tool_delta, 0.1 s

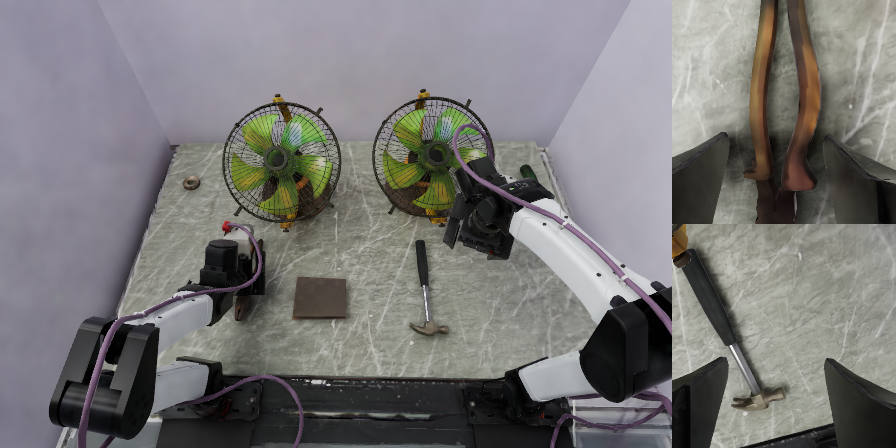R 266 720 438, 17 90 41, 93 -1 -36, 71. L -239 853 444, 5 69 72, 100 0 -6, 70. Camera 872, -2 82 57, 100 3 0

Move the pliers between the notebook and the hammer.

R500500500500500500501 L499503501498499502501
